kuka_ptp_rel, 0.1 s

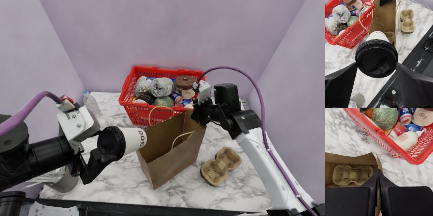R joints 18 85 93 -44 -17 -11, 370 -135 304, 63 52 -58, 62 -78 -2, 2. L joints -71 75 134 -87 -23 -2, 133 124 479, 63 -64 -43, -75 -64 -15, 77. Camera -42 -24 833, 64 3 -76, 5 -100 1

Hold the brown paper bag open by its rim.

R: PTP_REL {A1 -0.02, A2 -0.15, A3 -0.52, A4 0.41, A5 0.05, A6 0.04}
R: GRIP(0.0)
L: PTP_REL {A1 3.57, A2 0.49, A3 -1.30, A4 1.87, A5 2.90, A6 0.27}
L: GRIP(74.5)
